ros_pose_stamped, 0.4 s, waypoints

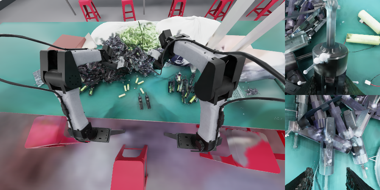R 488 -70 92, 26 32 -91, 90 -43 10, 38. L 460 145 53, 7 -76 -64, -99 4 -16, 26. Camera 48 -14 563, 39 5 -92, 6 -100 -3
right_pose: {position: {x: 0.4885, y: -0.0699, z: 0.0918}, orientation: {x: -0.820, y: -0.532, z: -0.200, w: 0.068}}
right_gripper: {position: 0.0377}
left_pose: {position: {x: 0.4602, y: 0.1447, z: 0.0527}, orientation: {x: 0.602, y: -0.678, z: 0.341, w: 0.249}}
left_gripper: {position: 0.0256}

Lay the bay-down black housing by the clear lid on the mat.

right_pose: {position: {x: 0.4803, y: -0.0706, z: 0.0822}, orientation: {x: -0.813, y: -0.547, z: -0.179, w: 0.085}}
right_gripper: {position: 0.0376}
left_pose: {position: {x: 0.4393, y: 0.1260, z: 0.0940}, orientation: {x: 0.698, y: -0.617, z: 0.299, w: 0.205}}
left_gripper: {position: 0.0000}
